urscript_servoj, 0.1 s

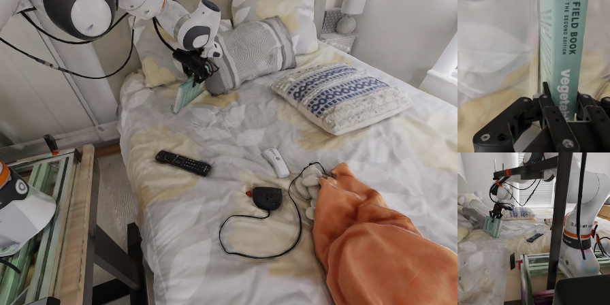R joints 16 57 26 -75 3 128 -12, 565 491 128, -23 34 -91, -61 68 40, 26. Camera 398 -432 590, 25 66 -71, 93 -36 -1
servoj([0.2851, 0.9888, 0.4496, -1.3056, 0.0607, 2.2257, -0.2089])
rq_move(181)

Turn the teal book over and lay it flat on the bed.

servoj([0.2924, 0.9716, 0.4328, -1.3155, 0.0450, 2.2210, -0.1772])
rq_move(255)
